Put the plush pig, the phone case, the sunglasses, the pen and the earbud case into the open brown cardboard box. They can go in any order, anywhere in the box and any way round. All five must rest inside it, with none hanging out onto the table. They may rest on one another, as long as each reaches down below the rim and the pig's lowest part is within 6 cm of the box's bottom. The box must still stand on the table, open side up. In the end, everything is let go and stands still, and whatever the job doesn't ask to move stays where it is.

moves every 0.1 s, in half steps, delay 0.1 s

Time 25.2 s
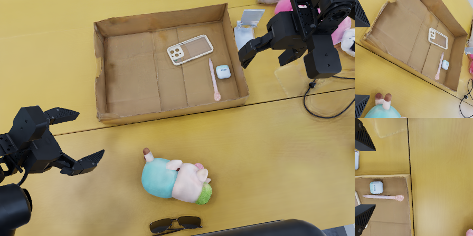C570 R554642335489599508401490487103e614582279 L452652290553575539549510413108e405639195

R507486504 L595512443488564518500e438444566
Re502480498 L597520442490564518500e447444581
Re502478498 L597524440490566518500
R506496501 L597528440491558514500
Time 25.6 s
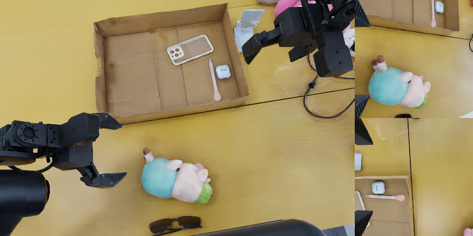C570 R554641335489599509401490488108e615580278 L473656277554584506502505400108e397631209

L591530449493548513500
L571526456494534509500e507482569
L550520470497522505500e499476551
L517512487499510504500
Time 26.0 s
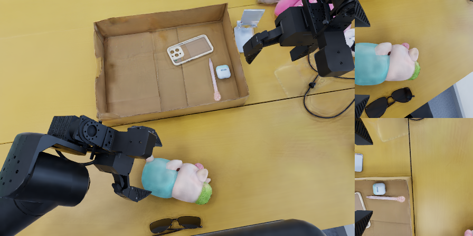C570 R555641335489599510401491488108e616579277 L487661269548587490477501403108e398629222

Re500486500 L507504495
Re500488502
hold
hold
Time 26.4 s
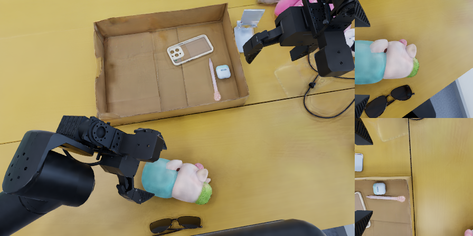C570 R555641335490599510401491488108e616578277 L488661268548587489476501403108e398628224

hold
hold
L515520497500498500500
L532542493500496500500
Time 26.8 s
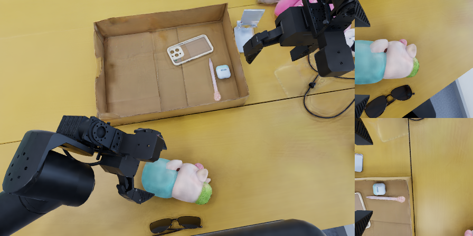C570 R555641335489599510401491488108e616578277 L489663269548587490476501403108e399629224

L538560486
L538568486e519520498
L538572486e519520498
L536572483
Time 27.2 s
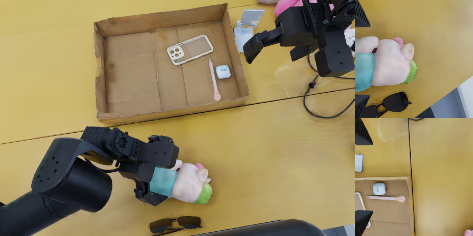C570 R554641335489599510401491488108e616578277 L497676267548587490478501403108e403633224

L532566485
L529558488
L516530493498500502460
L501506494498500502460
